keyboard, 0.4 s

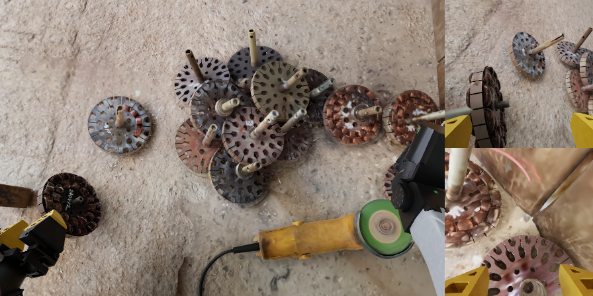R 415 674 180, 64 67 38, 67 -25 -70, 50. L -308 598 62, 11 51 85, 87 -46 16, 71. Camera 788, 0 95 31, 100 0 0

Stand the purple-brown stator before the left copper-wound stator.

R> r1 s1 l1 L> d2 r5 w1
